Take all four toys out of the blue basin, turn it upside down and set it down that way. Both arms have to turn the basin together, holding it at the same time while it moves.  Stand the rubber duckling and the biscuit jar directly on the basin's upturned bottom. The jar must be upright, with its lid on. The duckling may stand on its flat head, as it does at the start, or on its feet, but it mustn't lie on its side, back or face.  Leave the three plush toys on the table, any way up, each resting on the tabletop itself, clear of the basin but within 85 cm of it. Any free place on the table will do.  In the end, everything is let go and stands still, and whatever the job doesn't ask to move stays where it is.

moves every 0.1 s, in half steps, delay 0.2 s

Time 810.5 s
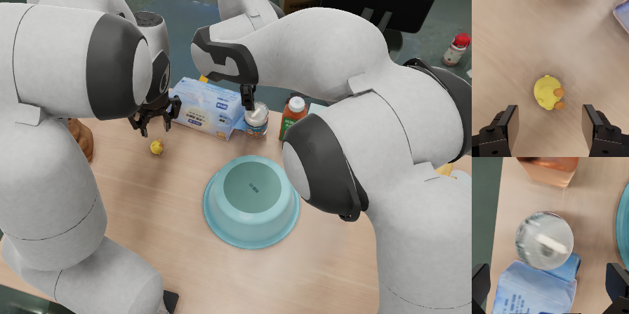C560 R511707411511599498488500401085e540597309 L448726397490599490590513542048e452580322

R505574512 L492568494
R501566513 L493538498
R496558511 L497512503
R496556511 L501496507
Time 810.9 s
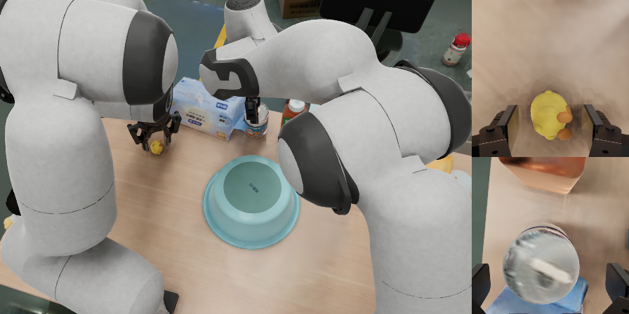C560 R514720411512599498486500401085e539600312 L446739395489599489589515543048e456586331

R496546511 L501492507
R496544511 L501492504
R496540511 L500494500
R496538511 L502494499
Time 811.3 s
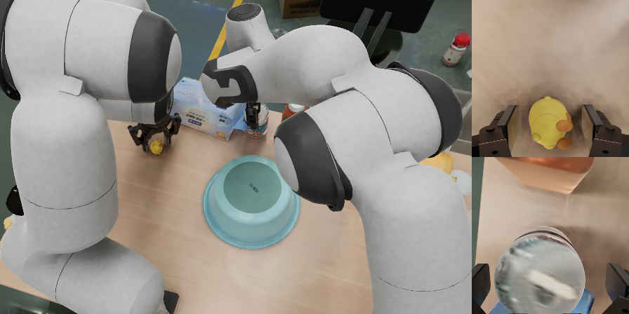C560 R514726411512599498487500401085e538603314 L446740396489599489589514543048e457587333

R496536511 L503494497
R496536511 L503494497
R495536510 L503494497
R495536510 L502494496
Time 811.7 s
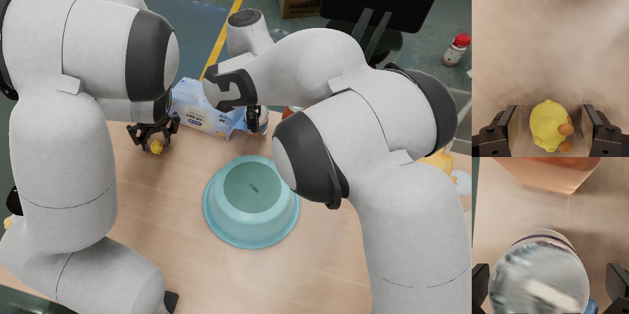C560 R514729411512599498487500401085e538604315 L446740396491599489589513544048e456587333

R494530511 L502496496
R494524511 L500498494
R494520511 L499500493
R495516512 L499500493
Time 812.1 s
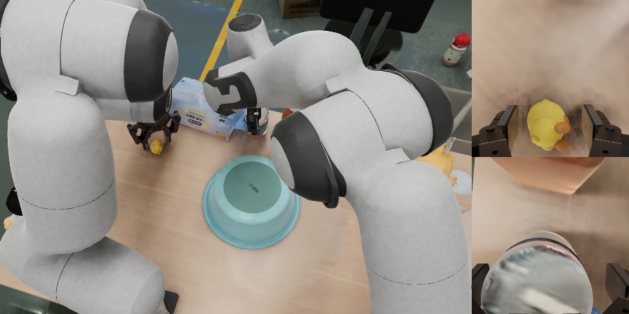C560 R515732411512599498487500401085e538606316 L446739397491599490589513544048e456587332

R495516512501504504500 L499500496
R495514512
R494512511
R494506508
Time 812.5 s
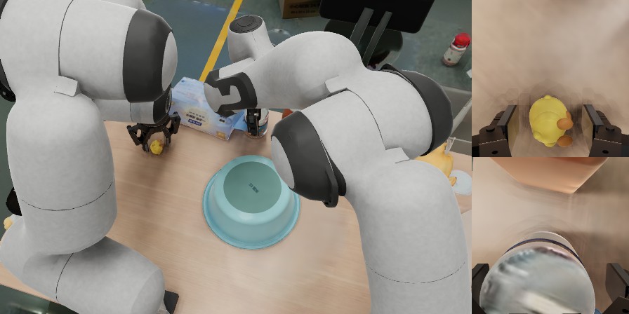C560 R515733411511599498486500401085e538606317 L446740396491599490589513544048e456586332

R494502508
R495498507
R498496504
hold
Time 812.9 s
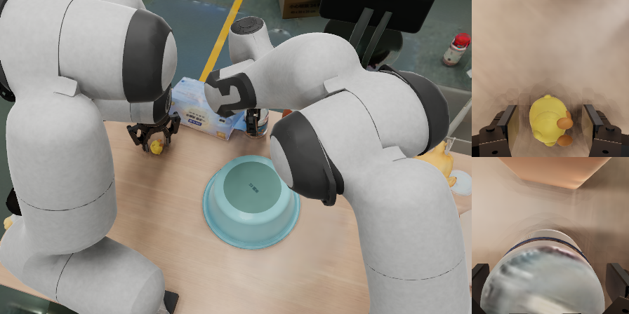C560 R514734412510599499485500401085e538608318 L446739396491599490589513544048e456586332

R502498496
R503500495
R503500495
R503500495
R503500495
R502500496
hold
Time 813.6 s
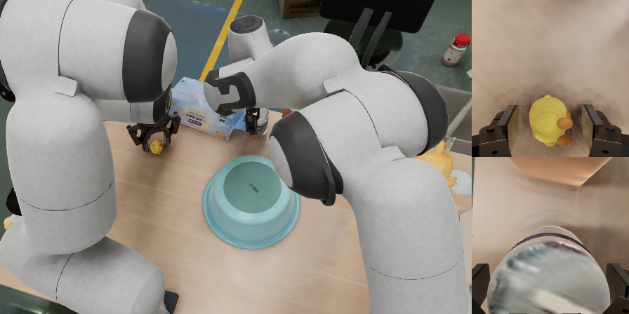C560 R514734413510600499485500401085e537608318 L446739396491599490589513544048e456586332

hold
R502498499500498500460 L498500501500500500460
R502498499500498500460 L500500500500500500460
R502498499500498500460 L500500500500500500460
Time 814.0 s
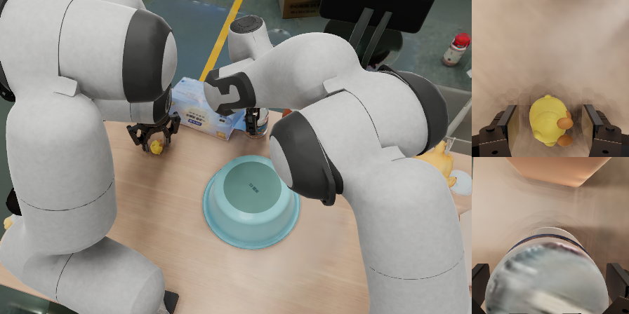C560 R514734412510599498485500401083e537608318 L446739396491599490589513544048e456586332

R502498499500498500460 L500500500500500500467
R502498499500498500460 L500500500500500500472
R502498499500498500460 L500500500500500500472
R502498499500498500460 L500500500500500500472
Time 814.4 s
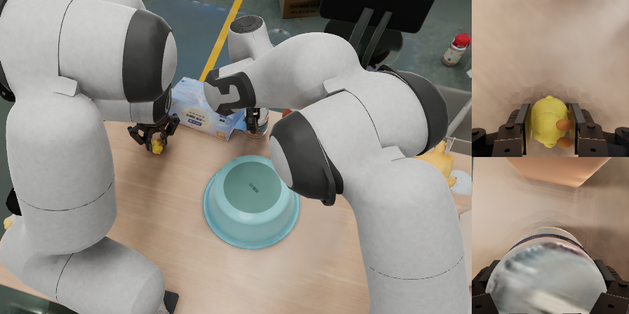C560 R514734412510599498485500401063e537608318 L446739396491599490589513544028e456586332

hold
hold
hold
hold
R505470496 L501474502
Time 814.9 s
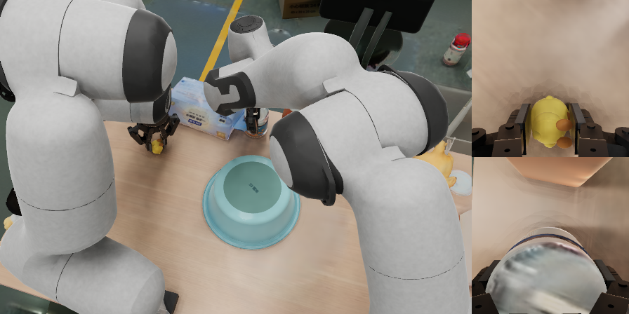C560 R514734412510599498485500401063e537608318 L446739396491599490589513544028e456586332

R506442492 L500450500
R506400492 L507412496
R506366489 L514384488
R505344485 L528366478
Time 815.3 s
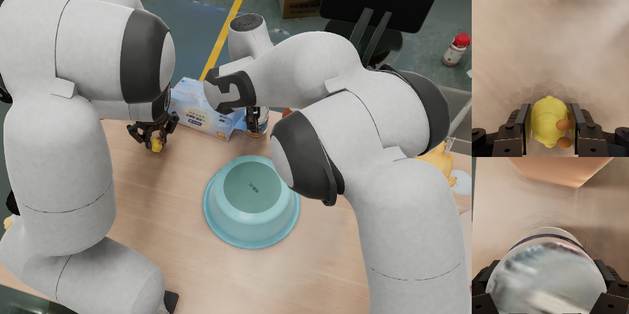C560 R514732412510599498486500401063e538606317 L446737397492599490589512544028e455585330

R506338479 L538362467
R506356476 L538380461
R506378473 L535398461
R507426478 L520438469501496504490
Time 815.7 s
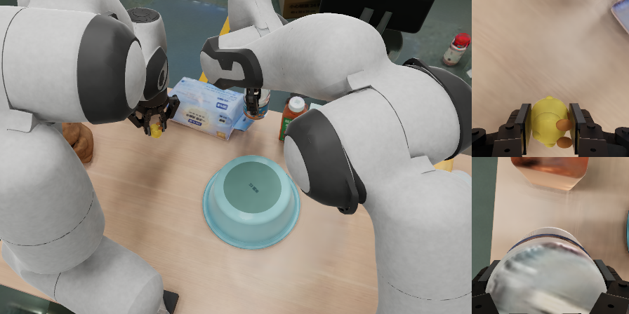C560 R513711412508600498485499401063e541598310 L449719396492599490590511542028e449578316

R507464483 L507470478500496506490
R506492489 L500494484498496507490
R506504492 L496504490499496508490
R503504495 L496506493499496508490
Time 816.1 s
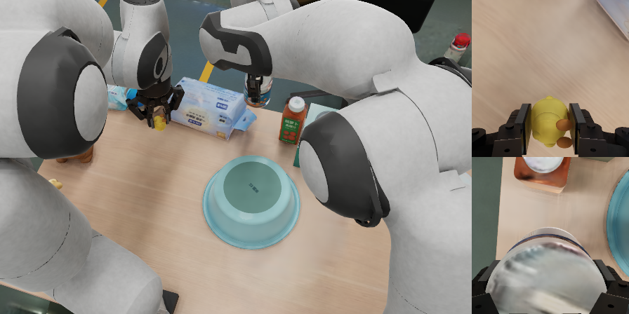C560 R513698410507600498485499401063e544592305 L453708393494599490590509542028e444574305

L496504495499496508490
L497502497500496506490
R500496500
R501496502
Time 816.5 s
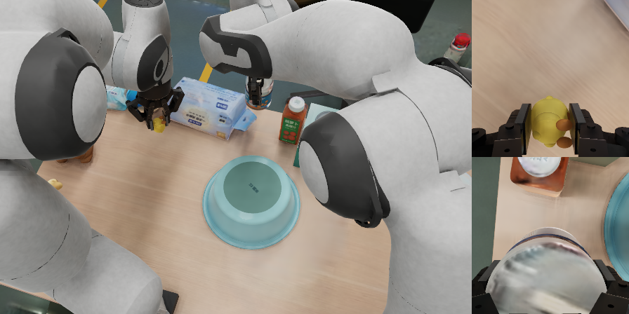C560 R514699409509600498486499401063e544592305 L453708392492599490590511543028e444574305

R501496502
R501496502
hold
hold
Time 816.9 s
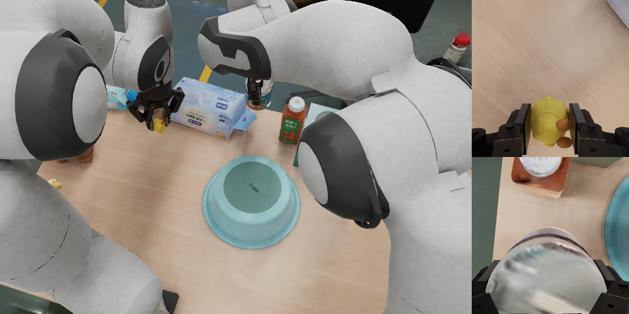C560 R514699409510599498487499401063e543592305 L453708392491599490589513544028e444574305

hold
hold
hold
hold
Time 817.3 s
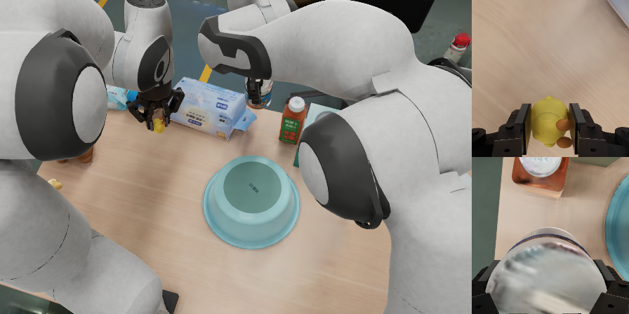C560 R514698409510599498486500401063e543592304 L453708392491599490589513544028e444574305

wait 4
R502500475
R503498449
R502498424
R502496405
R503492397
R504492395
